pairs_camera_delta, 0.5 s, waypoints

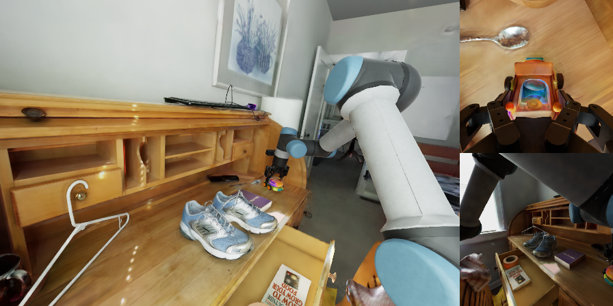R 242 155 1020, -17 91 39, 91 -1 41, 69. Camera 571, 10 -96 -24

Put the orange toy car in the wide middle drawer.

position x=+1 y=-10 z=-1 rotation rx=+0.5 ry=+0.1 rz=+0.0 grip=-40
